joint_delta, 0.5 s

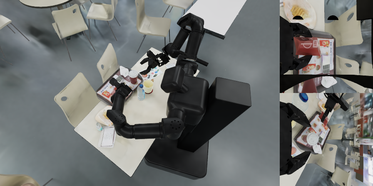R joints -6 -133 54 -153 -93 -27 -20, 373 -315 189, 75 19 -64, 24 -97 0, 107. L joints -91 20 -104 -94 137 20 60, 503 -75 89, 43 -15 -89, -33 -94 0, 81. Camera 92 585 1312, 15 -50 -85, -96 -29 0

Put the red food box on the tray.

R500500500500500500500501 L558466466557453463468494
